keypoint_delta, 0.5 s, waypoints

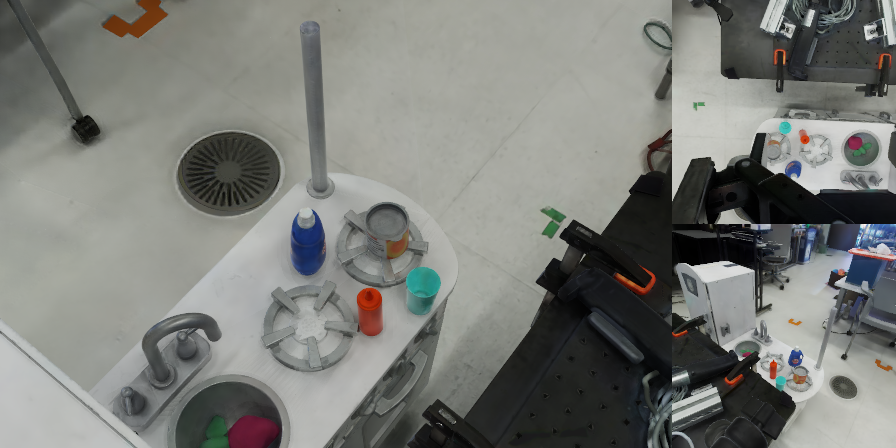R 203 383 461, 18 98 -11, -58 1 -82, 87. Camera 1146, 0 85 53, 100 0 0

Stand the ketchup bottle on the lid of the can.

R470580510484500478516500522
